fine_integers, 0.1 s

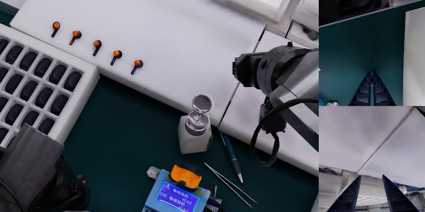R 542 -30 114, 44 29 -85, -52 86 3, 44. L 191 191 0, 8 -2 -100, 20 98 -1, 4. Camera 146 -20 861, 29 14 -95, 43 -90 0
54213,-3010,11369,-6883,25140,2322,4394,19100,19138,-40,3056,30438,-209,382

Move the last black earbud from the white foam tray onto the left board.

54208,-3017,11355,-6896,25150,2306,4476,19090,19126,519,3040,30430,-215,0
